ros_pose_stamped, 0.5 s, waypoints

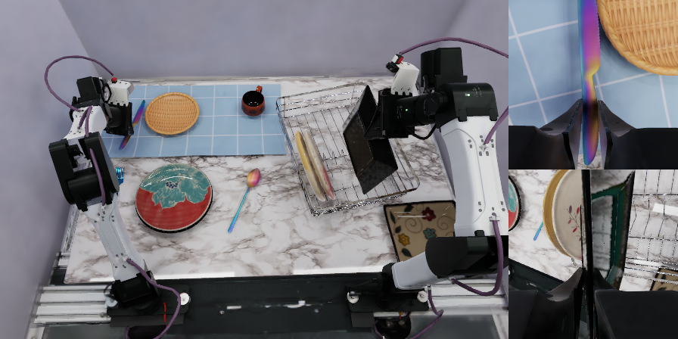R 304 -230 310, 50 41 -76, 23 -91 -34, 9. L 512 426 54, 59 -15 -79, -21 -98 3, 17. Camera -166 43 953, 50 -1 -86, -1 -100 1
right_pose: {position: {x: 0.3040, y: -0.2301, z: 0.3100}, orientation: {x: -0.936, y: -0.065, z: -0.280, w: 0.201}}
right_gripper: {position: 0.0095}
left_pose: {position: {x: 0.5118, y: 0.4258, z: 0.0539}, orientation: {x: 0.942, y: -0.095, z: 0.320, w: 0.047}}
left_gripper: {position: 0.0169}

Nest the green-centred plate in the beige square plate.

right_pose: {position: {x: 0.3092, y: -0.2217, z: 0.3371}, orientation: {x: -0.914, y: -0.086, z: -0.323, w: 0.230}}
right_gripper: {position: 0.0000}
left_pose: {position: {x: 0.5140, y: 0.4273, z: 0.0722}, orientation: {x: 0.937, y: -0.090, z: 0.336, w: 0.040}}
left_gripper: {position: 0.0000}
